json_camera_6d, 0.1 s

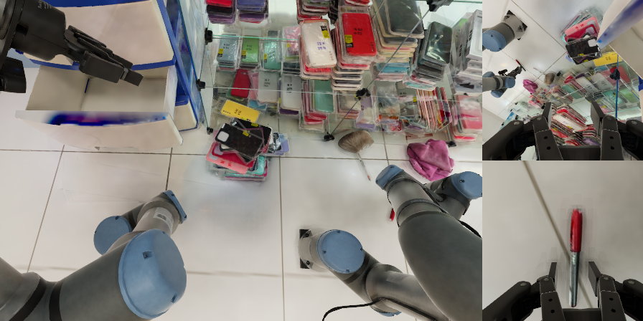R 609 164 943, 0 33 94, -91 -38 13, 40. L -203 -162 451, 59 15 79, -57 -61 55, 50. Camera 945, 1 -33 -94
{"right": {"position": [0.609, 0.164, 0.943], "rotation": [-0.404, 0.863, -0.303, -0.915, -0.382, 0.131], "gripper": 0.040}, "left": {"position": [-0.203, -0.162, 0.451], "rotation": [-0.567, 0.777, 0.272, -0.573, -0.610, 0.547], "gripper": 0.050}}

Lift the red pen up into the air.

{"right": {"position": [0.608, 0.165, 0.945], "rotation": [-0.405, 0.863, -0.304, -0.914, -0.382, 0.133], "gripper": 0.040}, "left": {"position": [-0.203, -0.162, 0.451], "rotation": [-0.566, 0.777, 0.273, -0.573, -0.610, 0.548], "gripper": 0.050}}
